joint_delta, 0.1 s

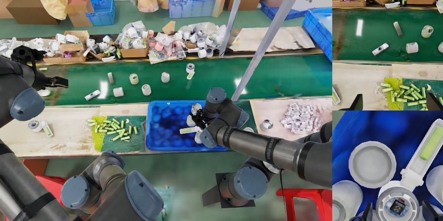R joints -50 -82 -142 -47 90 -86, 333 -245 56, 0 0 -100, 81 59 0, 71. L joints -44 -52 -110 -86 70 41, 370 413 426, 48 1 -88, 2 -100 0, 87. Camera -98 -22 975, 51 -1 -86, -5 -100 -2

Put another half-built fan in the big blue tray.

R499529519453500500501 L500500500500500500501
